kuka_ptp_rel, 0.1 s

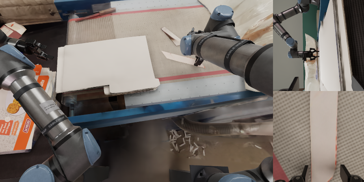R joints -79 -119 -100 -50 90 -63, 625 -313 21, 0 -1 -100, 96 -27 1, 56. L joints -45 -164 -30 -161 55 267, 613 514 72, -17 -98 -8, 2 8 -100, 88. Camera 73 -6 760, 42 4 -90, 4 -100 -2

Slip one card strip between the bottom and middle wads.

R: GRIP(56.5)
L: PTP_REL {A1 -0.01, A2 -0.10, A3 -0.02, A4 0.12, A5 -0.01, A6 0.00}
